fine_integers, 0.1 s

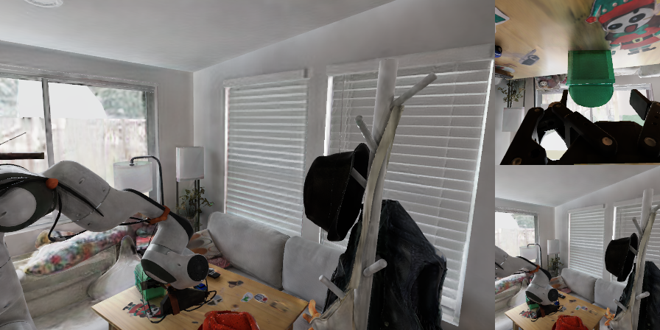R 436 164 85, 12 85 -52, -99 15 2, 84. Camera -58 -730 650, 72 68 -14, 69 -72 3
43559,16450,8520,-14513,17077,8359,8392

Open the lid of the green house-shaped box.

43916,17049,10058,-14112,16574,8522,8418
